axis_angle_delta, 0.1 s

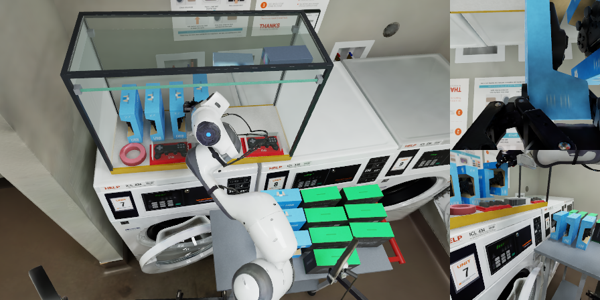R 784 -13 252, 87 5 -50, -6 100 1, 56. Camera 4 -12 1028, 58 -8 -81, -5 -100 7

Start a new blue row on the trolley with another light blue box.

position: -3.6 -0.3 1.4; rotation: -0.24 0.75 0.62 1.3; gripper: 1.6
